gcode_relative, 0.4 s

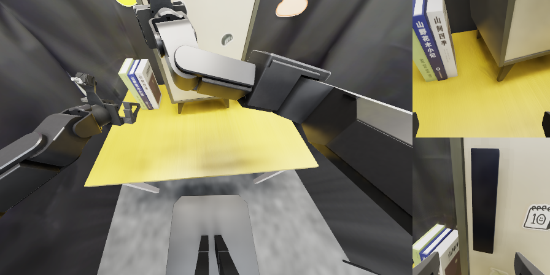R 651 146 502, 92 39 -1, 39 -92 -1, 60. L 536 315 311, 89 -16 -43, -17 -98 0, 99. Base. Camera 220 26 601, 51 0 -86, -2 -100 -1

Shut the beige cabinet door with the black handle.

T1 G91 G1 X-5.6 Y-0.9 Z-0.7 A0.0 B0.0 C0.2 S59.7
T2 G91 G1 X0.0 Y0.0 Z0.0 A0.0 B0.0 C0.0 S100.0
